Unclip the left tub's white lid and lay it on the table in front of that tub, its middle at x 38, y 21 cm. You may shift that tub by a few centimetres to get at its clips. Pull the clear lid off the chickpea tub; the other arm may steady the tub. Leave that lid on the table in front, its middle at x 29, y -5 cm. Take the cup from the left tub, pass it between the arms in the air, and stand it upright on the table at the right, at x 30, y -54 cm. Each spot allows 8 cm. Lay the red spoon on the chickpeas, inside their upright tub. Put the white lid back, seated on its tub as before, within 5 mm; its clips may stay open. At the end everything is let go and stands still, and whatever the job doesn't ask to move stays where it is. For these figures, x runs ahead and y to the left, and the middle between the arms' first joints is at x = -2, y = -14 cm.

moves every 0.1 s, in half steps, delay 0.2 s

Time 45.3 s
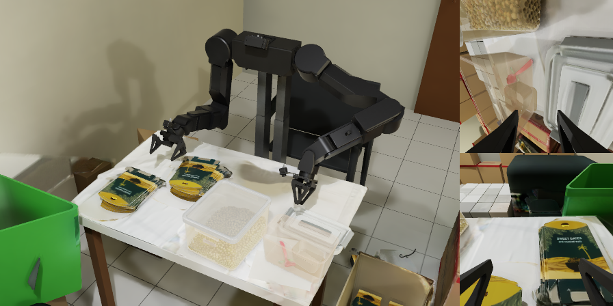C534 R432773644456536418412499547099e477785751 L561784587470576442543565563044e643711628

L441490538477506521500
L434492542478508523500e485560506
L436496542480506522500e481564508
L443494537479504525500
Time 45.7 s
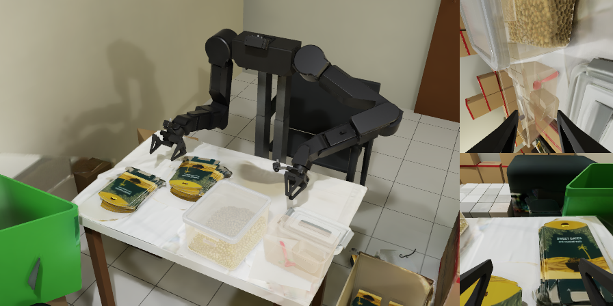C534 R432773644456536418412499547099e477785751 L551779591459556428534582545044e641718629

L441490529476506524500
L446498531477504521500
L448506518482502518500
L452518507487502514500
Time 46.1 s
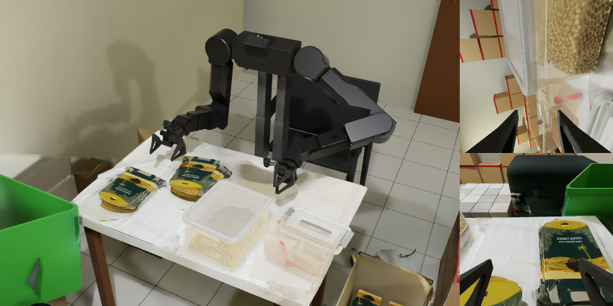C534 R432773644456536418412499547099e477785751 L540773595448531420519595524044e637728630

L463522486492500506500
L475530479
L482522474
L488508481
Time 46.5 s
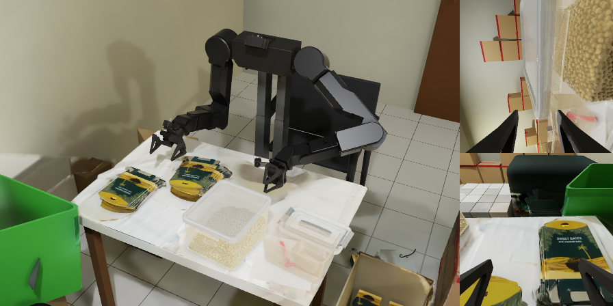C534 R432773644456536418412499547099e477785751 L532775594445523419513597519044e631736629

L486502482
L487506484
L487506480
L486504482
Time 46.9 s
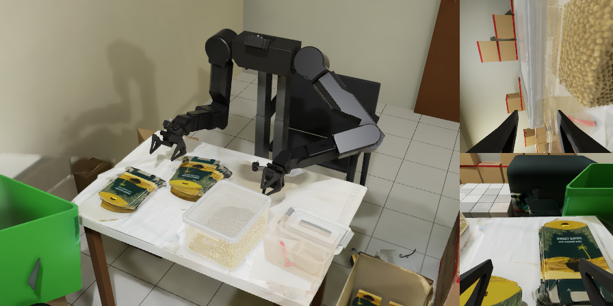C534 R432773644456536418412499547099e477785751 L530777591446523419514597519044e629737628

L488504481
L486502482
L489502483
L492500489
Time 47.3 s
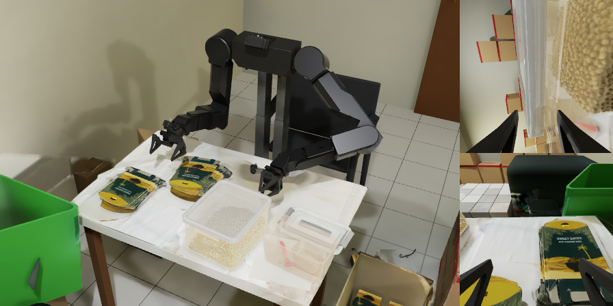C534 R432773644456536418412499547099e477785751 L528778589446523419514597519044e627738627

L496500493
L495500496
L495500496
L495500496
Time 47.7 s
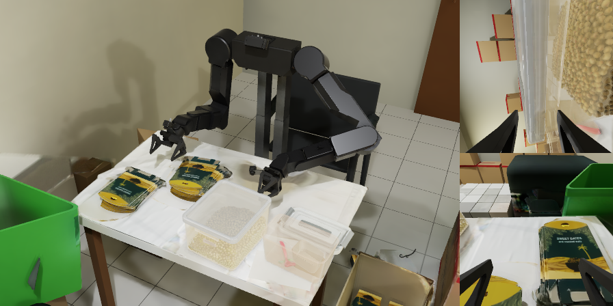C534 R432773644456536418412499547099e477785751 L528778588446523419514597519044e627738627

L495500496
L496498497
hold
hold
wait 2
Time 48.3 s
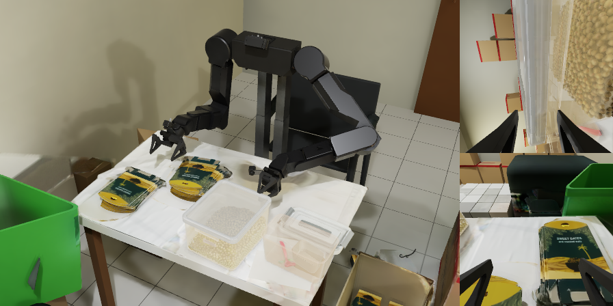C534 R432773644456536418412499547099e477785751 L527778587446523419513597519044e626739627

L500498500500500500460
L501496502500500500460
L501494502500500500469
L501494502500502500478
L501494502500502500478
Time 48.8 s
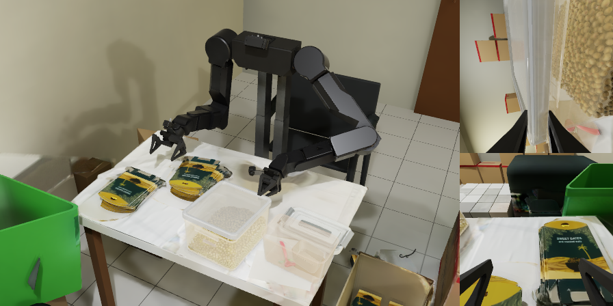C534 R432773644456536418412499547099e477785751 L527778588446524419514597519022e626739627

L503494501498500501478
L503494501
L503496501
L503496501
L501496502
L499496503
L499496503
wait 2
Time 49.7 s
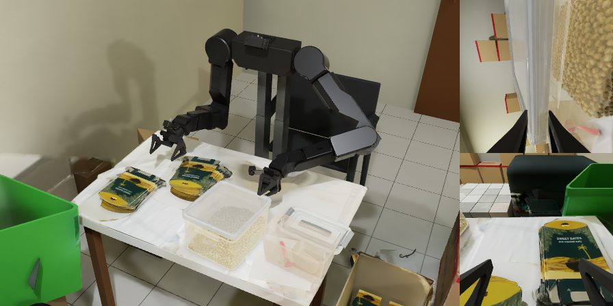C534 R432773644456536418412499547099e477785751 L527778588446524419514597519022e626739627

L497482504
L496464505
L491438505490502507490
L489420501482502514490
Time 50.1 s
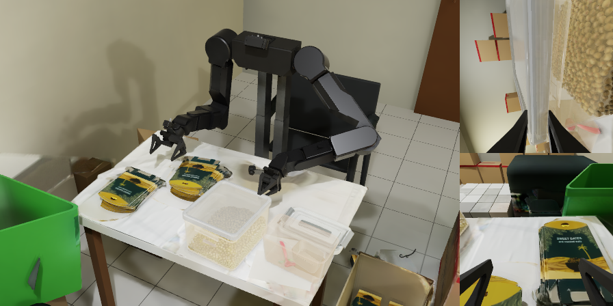C534 R432773644456536418412499547099e477785751 L527776588447525419515597520022e626738627

L507432526484500513490
L530446548485500510490
L538478568496502505490
L540512576
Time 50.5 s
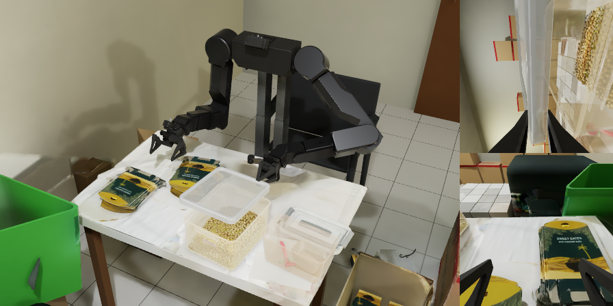C534 R432773644456536418412499547099e477785751 L527759592444507417504600505021e629736627

L536520576504500495490
L526518554504502495490
L526518554507502496490
L535514558504500495490e528504528
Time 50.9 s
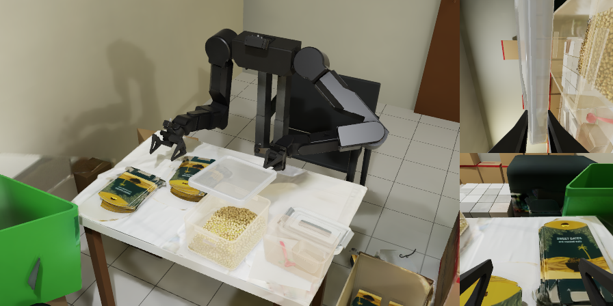C534 R432773644456536418412499547099e477785751 L533759605444507418504600506021e635735631

L539518574506502495490e532506535
L530518552507500496490
L526510545
L532510556
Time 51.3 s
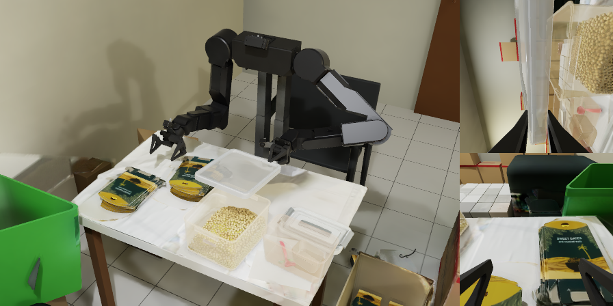C534 R432773644456536418412499547099e477785751 L538760616443509418505600507021e639736636

L539520574508502494490
L529522555508502494490
L527514551504500495490
L532514560
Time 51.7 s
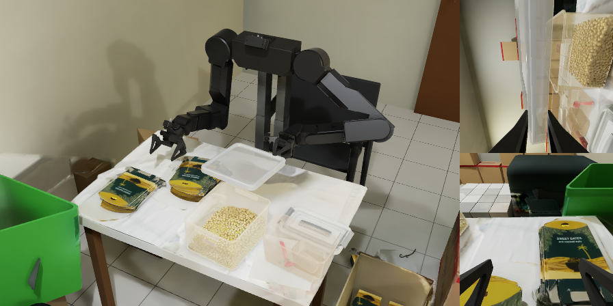C534 R432773644456536418412499547099e477785751 L543760626443509418505600507021e642737639

L538522577509502495490
L531520554508502494490
L529516550508502494490
L532512560504500495490e525508539
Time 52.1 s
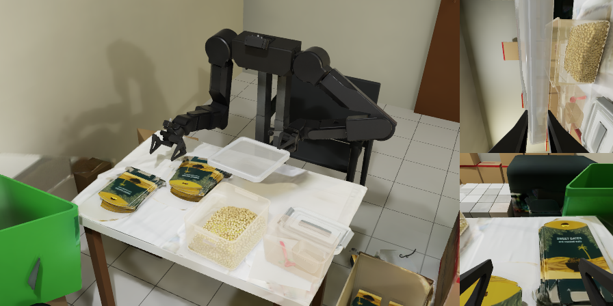C534 R432773644456536418412499547099e477785751 L548760637443509418505600507021e645738644

L538520577508502494490e530510552
L530520552508500494490
L520536534508498494490
L523554535506498495490
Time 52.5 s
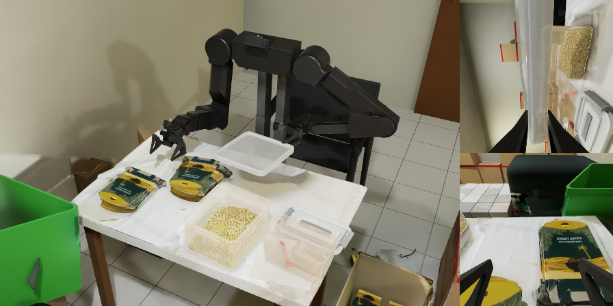C534 R432773644456536418412499547099e477785751 L553761649443510419506599508021e648739650

L524572546509500491490
L515592533511502487490e507526539
L504592516511502490490e502530538
L507598501508496489490
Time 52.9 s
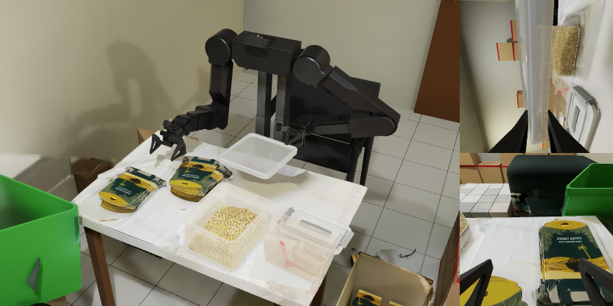C534 R432773644456536418412499547099e477785751 L556769654442513420507599511021e649741654

L505570502504498491490
L504572503506498490490
L502578504510498493490
L502590504507498492490
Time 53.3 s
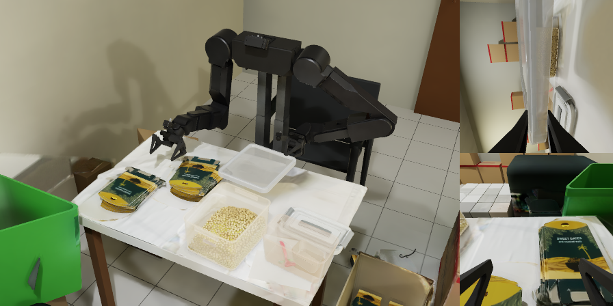C534 R432773644456536418412499547099e477785751 L557782654443519420510598516021e649746658

L503570501504500491490
L504560500504500491490
L502550499503500494490e494516514
L498550501504500495490e491520518
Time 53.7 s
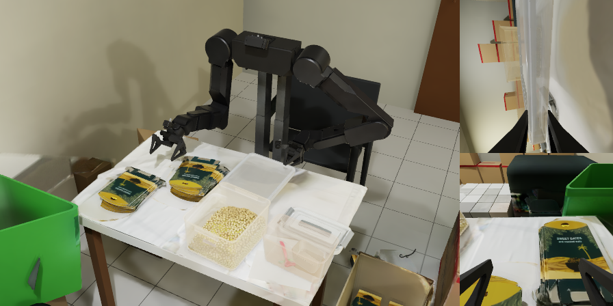C534 R432773644456536418412499547099e477785751 L557793653444524420514597520021e647749660

L503546501504498495490
L508544507505498493490
L506538508503498494490
L505532509504498495490
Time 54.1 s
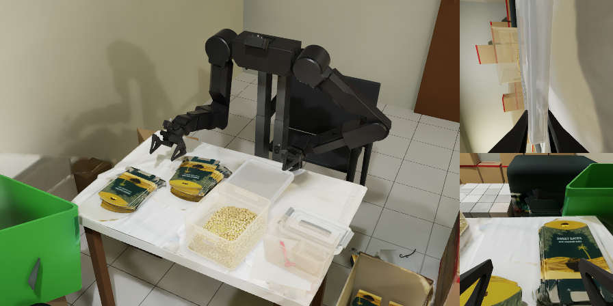C534 R432773644456536418412499547099e477785751 L556799652444525421515597521021e646751661

L505532509504500495490
L504532507504500495490
L504532507504498495490
L502526508
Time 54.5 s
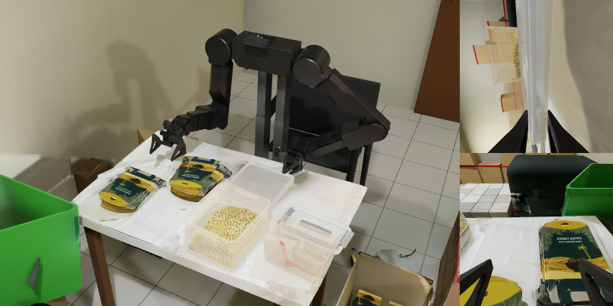C534 R432773644456536418412499547099e477785751 L557803652444527421516596521021e645753661

L502518508
L504514507
L503514505
L504514507
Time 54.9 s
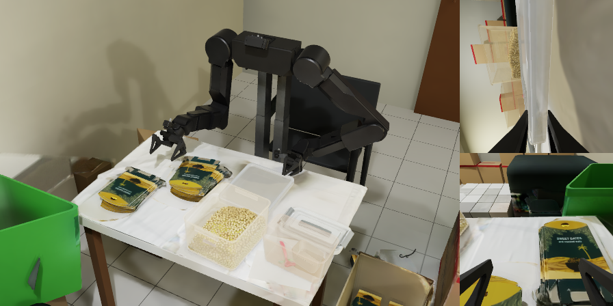C534 R432773644456536418412499547099e477785751 L557804653445527421516596522021e644753662

L504514507
L503510505
L501508506
L503506505
L502504504
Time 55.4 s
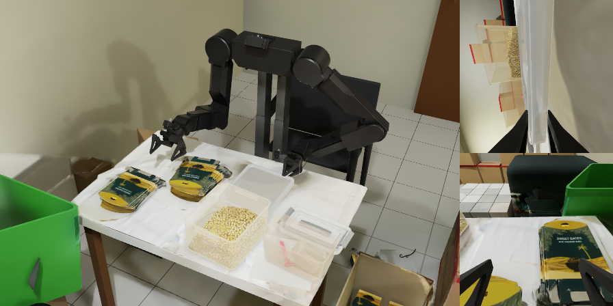C534 R432773644456536418412499547099e477785751 L557805653446528421517596523021e644754662

hold
hold
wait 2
L500500500500500500540
L500500500500500500540
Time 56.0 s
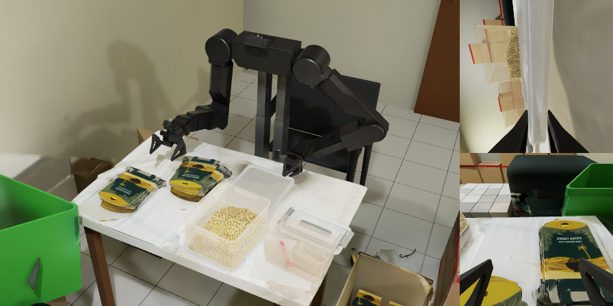C534 R432773644456536418412499547099e477785751 L557806653446528421517596523021e644754662

L500500500500500500537
L500500500500500500516
hold
hold
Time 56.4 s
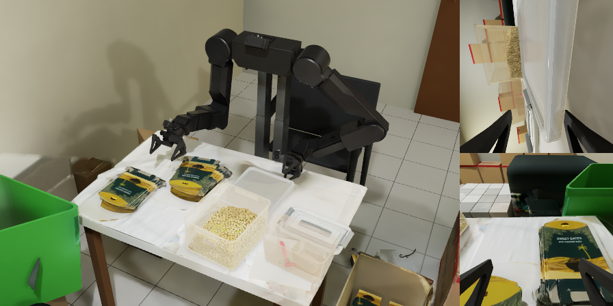C534 R432773644456536418412499547099e477785751 L557806653446528421517596523061e644754662

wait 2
L514494518
L526488536
L528448519512502493500
L523410488521502489500
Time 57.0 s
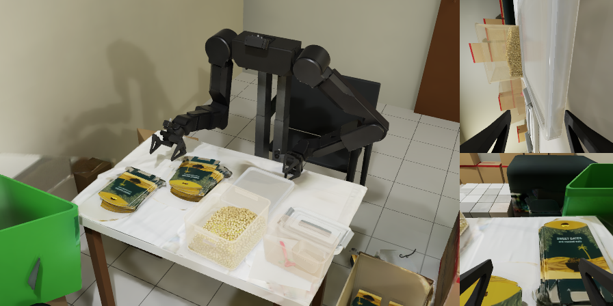C534 R432773644456536418412499547099e477785751 L559805656446528420516596523061e646751661

L517382437516502492500
L507396410515500494500
L497418400504500498500
L499442408498500496500
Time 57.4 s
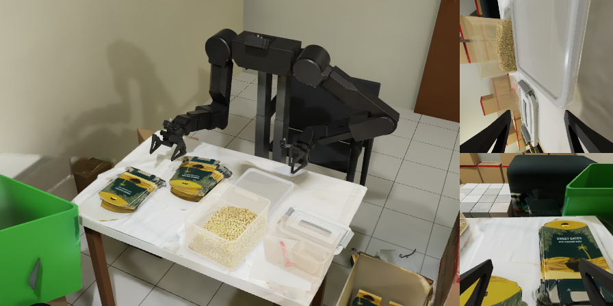C534 R432773644456536418412499547099e477785751 L564793651451549428527587541061e651739655

L501464416499498494500
L500470439
L502468436495500496500
L505476432503500494500
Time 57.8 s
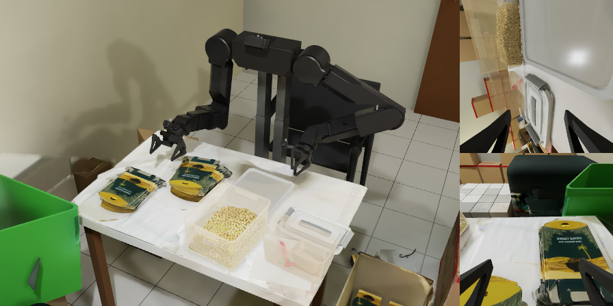C534 R432773644456536418412499547099e477785751 L565787636454552428529585544061e653727647

L506460404496498493500
L505466432494498497500
L503468437494500497500
L509478432503500492500
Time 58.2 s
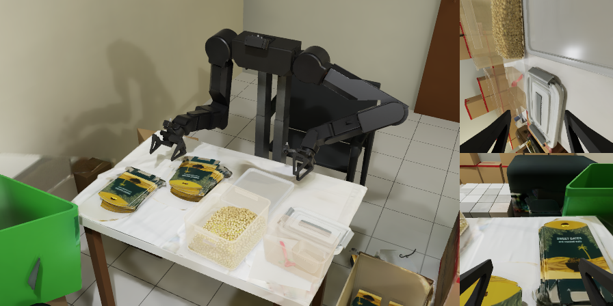C534 R432773644456536418412499547099e477785751 L565785625457558430533582548061e653720643

L511464401497496490500
L512468424492496493500
L509474432495498494500
L513480430502498490500
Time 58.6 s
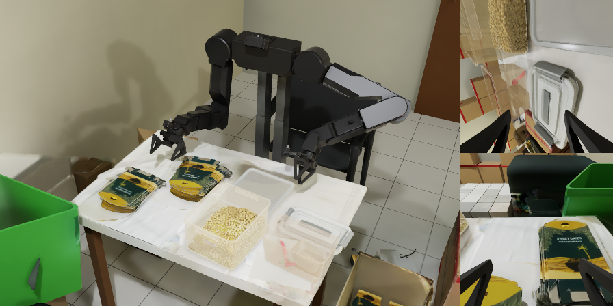C534 R432773644456536418412499547099e477785751 L566782615461563433536578551061e653714641

L516464397495496491500
L514468423493494495500
L516472428494494492500
L515478429502498490500
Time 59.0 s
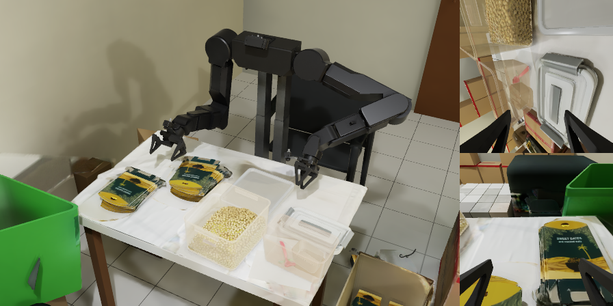C534 R432773644456536418412499547099e477785751 L567780604464567435539574555061e653711639

L513464400498494492500
L510468425495494496500
L508474430497496495500
L505482432503498494500e490512489
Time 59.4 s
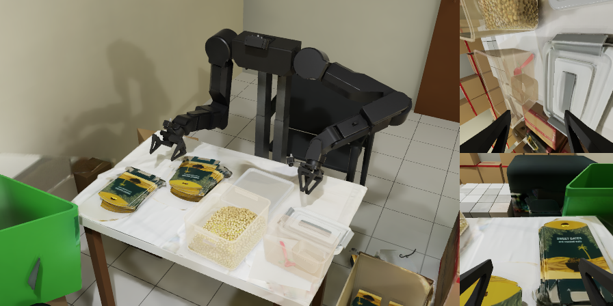C534 R432773644456536418412499547099e477785751 L570778592470572437543569558061e652709638

L504470405499494494500e483518484
L503472428496494497500
L503474433499494498500
L506476429503496494500
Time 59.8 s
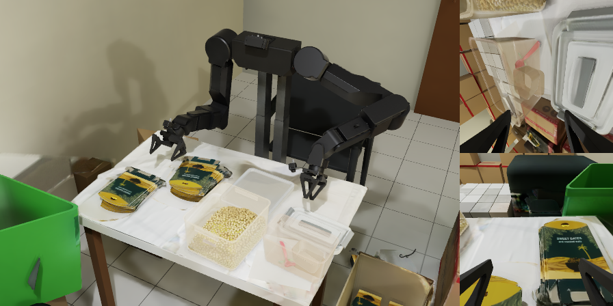C534 R432773644456536418412499547099e477785751 L571776581475576440546564562061e650711636

L505468407502494495500
L503472433
L504480435500494496500
L501486429504496491500
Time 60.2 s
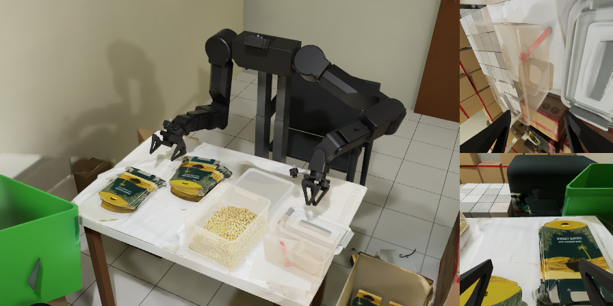C534 R432773644456536418412499547099e477785751 L572774570479579443548559565061e645713631

L491478405503494494500
L486494413509496491500
L486510417514494488500
L479514425517496489500
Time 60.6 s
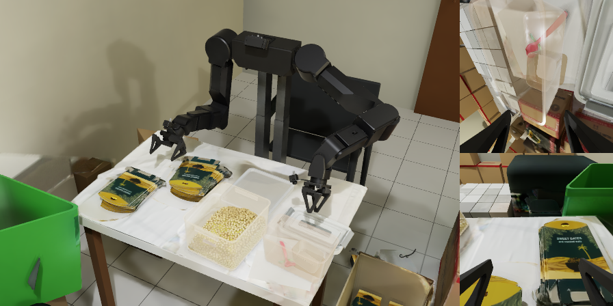C534 R432773644456536418412499547099e477785751 L571773558485584449552551568061e637714624

L485504445510496493500
L495500455505494493500
L497506461507496492500
L492504459506496495500
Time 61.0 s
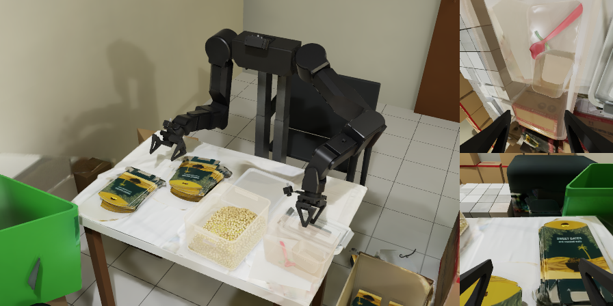C534 R432773644456536418412499547099e477785751 L567777549490590457554541573061e624715616

L482498466504498495500
L492498472503498494500
L500496475
L500494478501498497500
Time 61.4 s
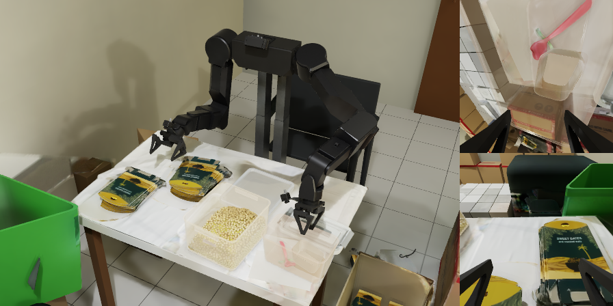C534 R432773644456536418412499547099e477785751 L565780543494592462555535576061e617714612

L498494479503500496500
L495492478
L491490478501498497500
L499490485
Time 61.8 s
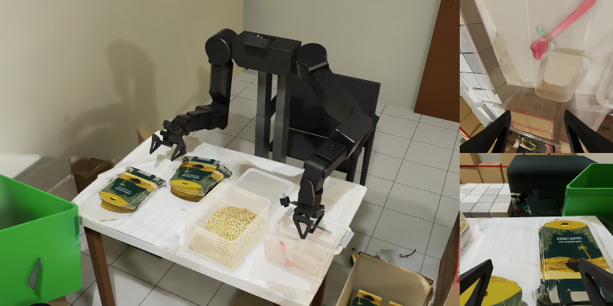C534 R432773644456536418412499547099e477785751 L564781541495593465556532577061e612713610

L500488487
L503486489
L503486489
L502486490
